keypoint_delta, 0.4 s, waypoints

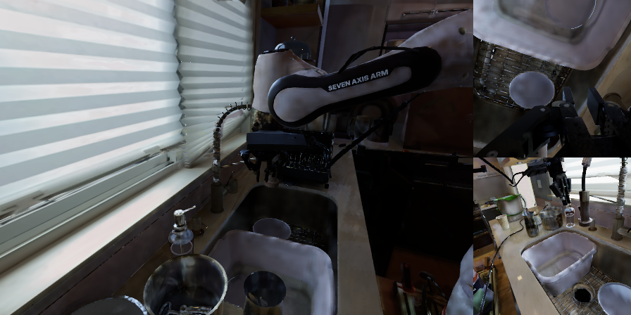R 81 289 622, -1 98 19, -100 -1 0, 22. Camera 529, 0 34 94, 100 -1 0

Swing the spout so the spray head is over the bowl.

R523503487493468584484468575
